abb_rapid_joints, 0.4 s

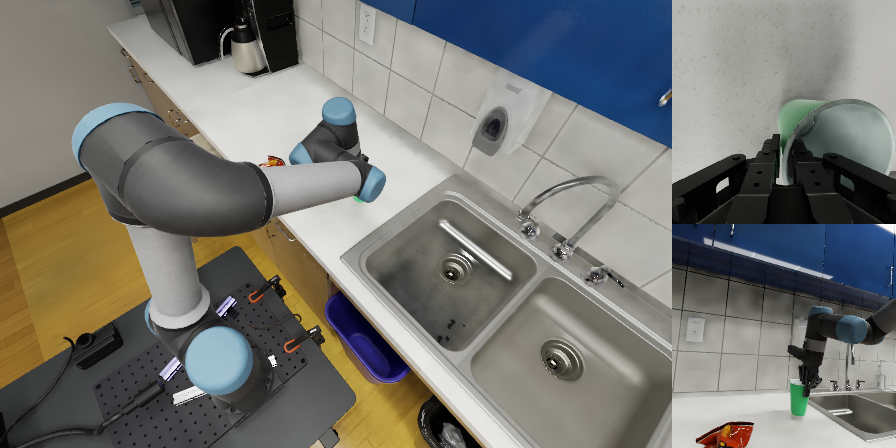R joints -170 -75 108 -135 -92 -80, 552 228 297, 21 0 -98, 98 0 21, 8. Camera 72 -271 1036, 37 45 -81, 77 -64 0
MoveAbsJ [-169.5,-75.3,108.4,-134.9,-92.3,-79.9], vmax, fine, tool0;
g_MoveTo 7.6;

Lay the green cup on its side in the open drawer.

MoveAbsJ [-167.9,-82.4,108.3,-135.3,-94.2,-78.7], vmax, fine, tool0;
g_MoveTo 7.3;
